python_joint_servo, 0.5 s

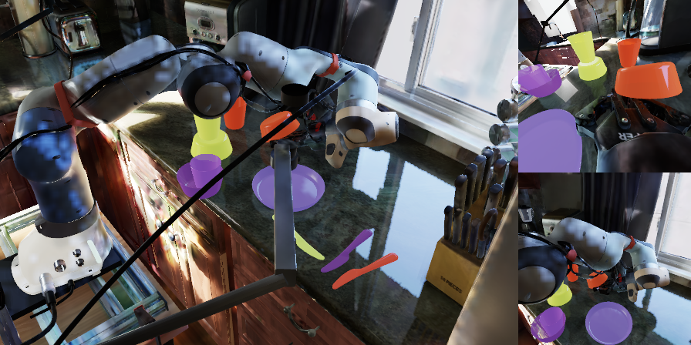R joints -20 62 -3 -60 42 66 46, 574 -34 27, -45 82 -37, 89 40 -20, 20. Camera -147 -859 746, 50 62 -60, 78 -62 0
arm.servo_j([-0.354, 1.090, -0.044, -1.045, 0.733, 1.153, 0.806])
arm.gripper.move(0.020)

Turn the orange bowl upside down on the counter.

arm.servo_j([-0.334, 1.000, -0.056, -1.166, 0.654, 1.266, 0.541])
